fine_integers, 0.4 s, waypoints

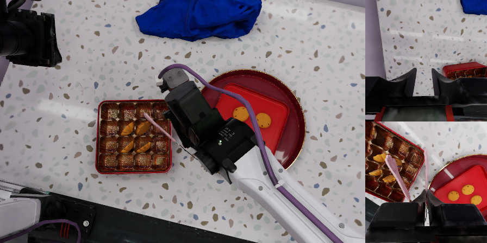R 274 33 97, 36 37 -86, 69 -72 -1, 5. L 346 363 168, 49 4 -87, 10 -100 0, 39. Camera 145 19 735, 21 4 -98, 22 -97 1
27430,3280,9660,-26314,-10564,-7258,517,34597,36255,16831,-30142,-1503,-7967,3863

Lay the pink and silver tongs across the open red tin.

26216,12751,11250,-25350,-11630,-7641,0,34606,36257,16850,-30139,-1502,-7975,3962
